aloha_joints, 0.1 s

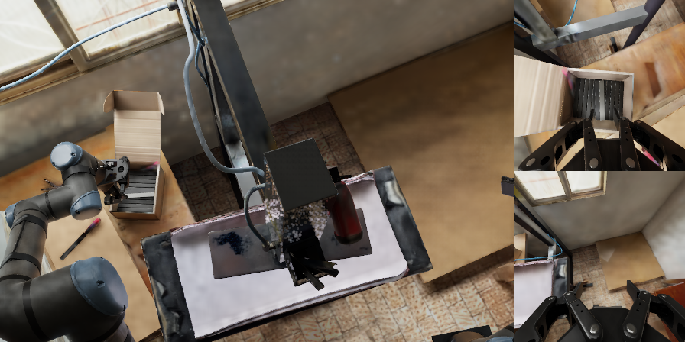R joints -73 -54 -112 -78 81 15, 376 -540 563, 47 -3 -88, -1 -100 2, 88. L joints -79 -129 -94 -52 78 108, 660 403 111, -4 -23 -97, -99 13 1, 41. Camera 145 83 1587, 32 -6 -95, -18 -98 0
[-1.384, -2.244, -1.634, -0.909, 1.354, 1.892, 0.47, -1.272, -0.943, -1.947, -1.356, 1.408, 0.262, 1.00]

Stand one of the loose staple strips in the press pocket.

[-1.383, -2.283, -1.613, -0.896, 1.343, 1.882, 0.47, -1.272, -0.943, -1.947, -1.356, 1.408, 0.262, 1.00]
